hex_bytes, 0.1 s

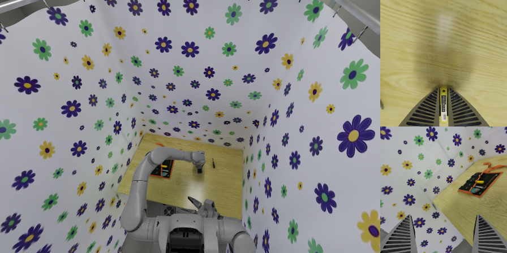R -50 1109 232, -86 30 42, 51 57 64, 119. L 56 1276 586, -1 95 31, -100 0 -5, 14. Camera 1293, -1 79 62, 100 1 0

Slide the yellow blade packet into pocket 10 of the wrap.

80080080080080080001B7C17FB75F7FF7FA7EAEF7
